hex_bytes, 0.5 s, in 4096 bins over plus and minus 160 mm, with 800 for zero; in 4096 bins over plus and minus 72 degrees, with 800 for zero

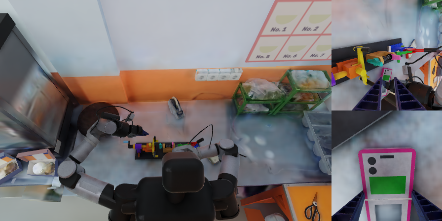R 88 1307 318, 2 100 4, 89 0 -46, 74. L -113 1071 490, 70 69 20, 71 -70 -9, 21. Camera 1320, 1 85 53, 100 -1 0

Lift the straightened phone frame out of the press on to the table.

80D7FC7F5800800800238800800800800800800CA0
